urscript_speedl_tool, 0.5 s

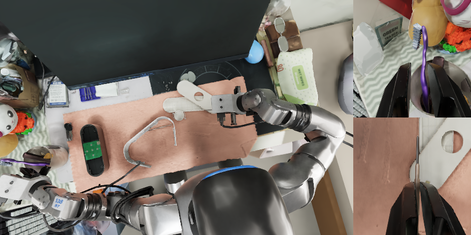R 145 664 84, -41 91 -4, -7 1 100, 5. L -438 576 -107, -83 45 32, 40 10 91, 17. Camera 743, 0 100 8, 100 0 0

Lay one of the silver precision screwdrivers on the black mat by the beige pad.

speedl(in_tool([-0.004, 0.007, 0.000, -0.02, 0.01, 0.04]), a=5) # right
rq_move(255) # right
speedl(in_tool([0.000, 0.000, 0.000, 0.00, 0.00, 0.00]), a=5) # left
rq_move(201) # left
